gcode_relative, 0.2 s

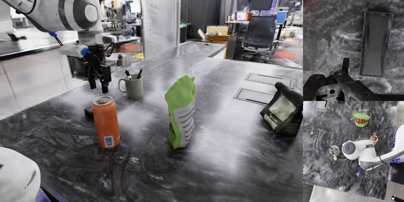R 420 236 98, -8 -7 -99, -1 100 -7, 76. Camera 37 -379 409, 66 59 -47, 65 -76 -3

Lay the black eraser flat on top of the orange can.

G91 G1 X0.3 Y0.9 Z-5.5 A1.3 B-1.8 C-1.6 S75.9
